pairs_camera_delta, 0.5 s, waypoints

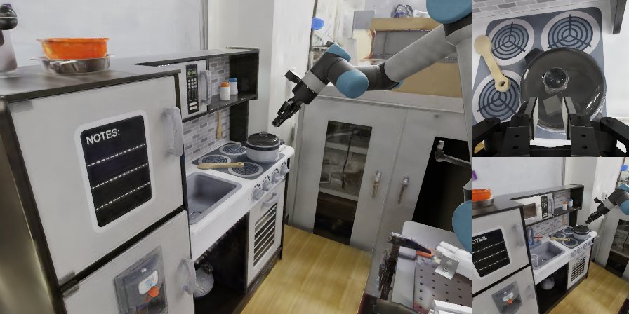R 149 -124 1078, -61 69 39, 45 -10 89, 24. Camera 440, 0 -92 -39

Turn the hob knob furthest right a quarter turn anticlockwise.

position x=+46 y=-27 z=-33 rotation rx=-12.2 ry=+11.4 rz=+20.6 grip=+1
